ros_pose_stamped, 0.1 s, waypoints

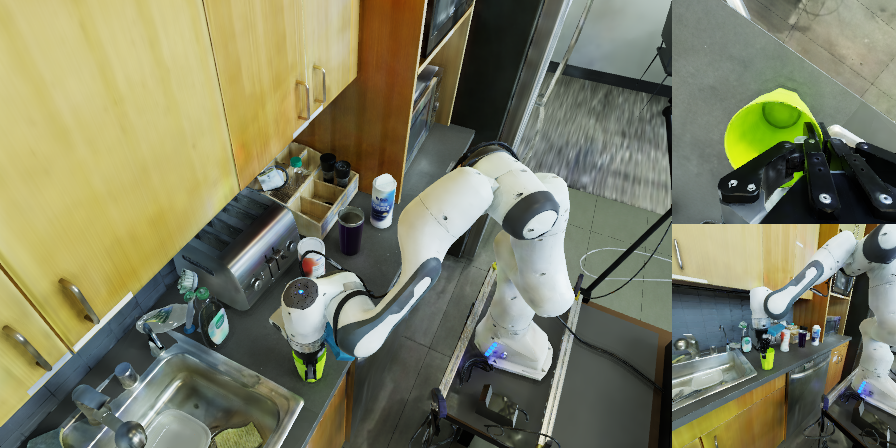R 394 411 221, 3 -5 -100, -55 83 -6, 7. Camera 80 853 1282, 34 -61 -72, -88 -48 0
pose: {position: {x: 0.3943, y: 0.4115, z: 0.2208}, orientation: {x: -0.289, y: 0.957, z: -0.030, w: 0.007}}
gripper: {position: 0.0068}

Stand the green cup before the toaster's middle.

pose: {position: {x: 0.3946, y: 0.4088, z: 0.2536}, orientation: {x: -0.292, y: 0.956, z: -0.034, w: 0.011}}
gripper: {position: 0.0000}
